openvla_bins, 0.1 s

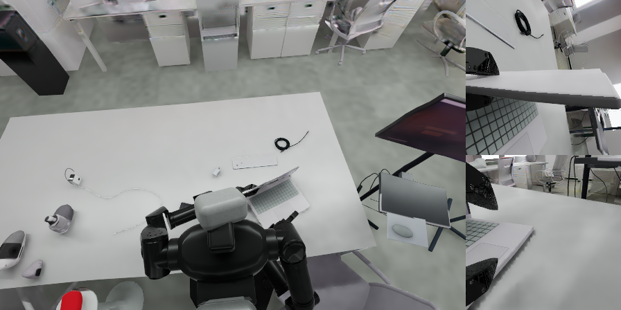R 341 343 1324, 63 -25 74, -38 72 57, 69. L 142 195 1396, 87 -23 44, 35 92 -20, 5. Camera 1415, -2 -48 -88

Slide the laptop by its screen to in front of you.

128 128 128 128 128 128 190 124 128 128 125 130 130 0
